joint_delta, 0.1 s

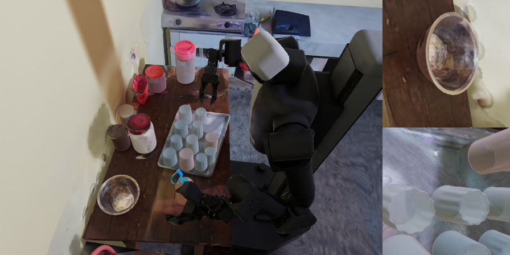R joints 24 -49 -15 -137 9 34 84, 284 -255 115, 6 50 -86, 99 -11 0, 36. L joints 19 11 28 -153 -14 75 -56, 377 331 177, 77 -23 -60, -28 -96 1, 92. Camera 243 688 1150, 8 -59 -80, -99 -13 0

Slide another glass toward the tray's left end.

R475489516575493446494500
